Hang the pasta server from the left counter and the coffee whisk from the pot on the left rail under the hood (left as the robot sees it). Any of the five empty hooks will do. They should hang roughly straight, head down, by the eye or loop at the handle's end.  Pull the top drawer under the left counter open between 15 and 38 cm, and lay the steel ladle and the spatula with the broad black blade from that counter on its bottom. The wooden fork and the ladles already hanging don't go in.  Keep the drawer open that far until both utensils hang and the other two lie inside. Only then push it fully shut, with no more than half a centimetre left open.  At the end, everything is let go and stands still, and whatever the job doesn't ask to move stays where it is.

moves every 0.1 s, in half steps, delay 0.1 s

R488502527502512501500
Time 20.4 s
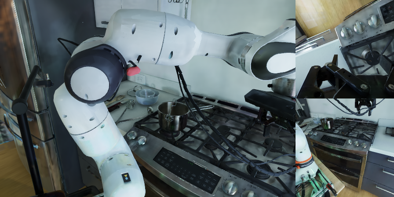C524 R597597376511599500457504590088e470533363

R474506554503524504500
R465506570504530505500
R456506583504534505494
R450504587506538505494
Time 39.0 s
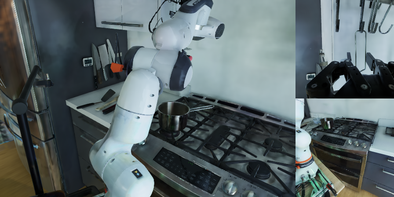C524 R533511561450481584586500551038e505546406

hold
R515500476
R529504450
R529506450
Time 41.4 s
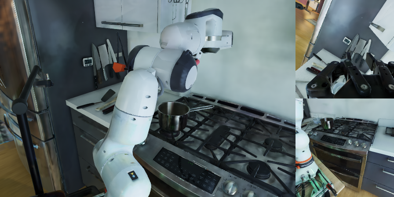C524 R516550533415516550538452579038e507544400

R451568460502482467500
R447574459503480465500
R453564461502482470500
R450568462502480470500
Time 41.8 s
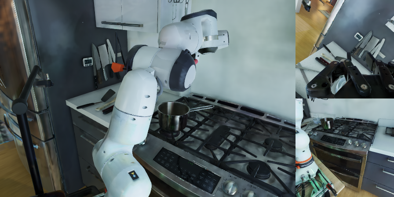C524 R510560529413528542522446581038e506544400

R448574461503478465500
R455564465502482470500
R450568467502480467500
R448574466503478465500
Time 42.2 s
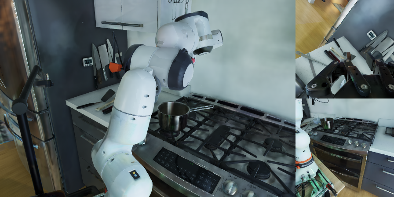C524 R505569527414539533505443582038e505543401

R453564469502480470500
R450568471502478470500
R450574474502478467500
R458566478502482470500
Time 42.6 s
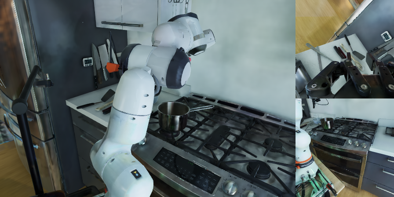C524 R498579524417550522487443581038e503543402

R453570482503480468500
R452576484504478466500
R458566485503482468500
R455570490503480468500
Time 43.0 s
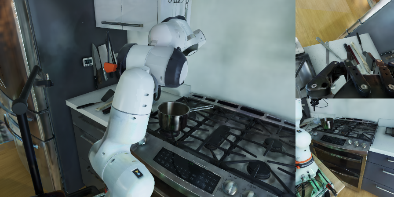C524 R491590522423562512468446578038e500543403

R453576491503478465500
R461568493503480468500
R456572497503478468500
R454576501503476468500
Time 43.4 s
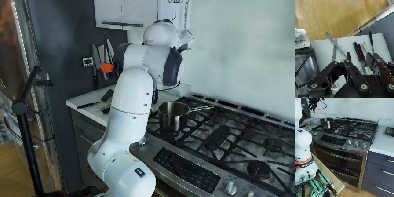C524 R485598522430572504454451574038e498543405

R461570502503478472500
R458576507502476471500
R457580509502474470500
R462572512503476472500
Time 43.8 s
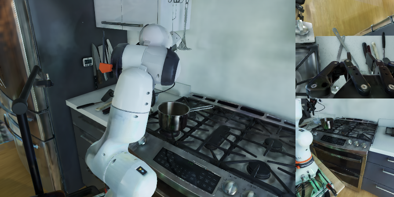C524 R479609523441581496439459568038e496544408

R457574513502474471500
R456574515502472471500
R461566518502476474500
R457568522503474472500
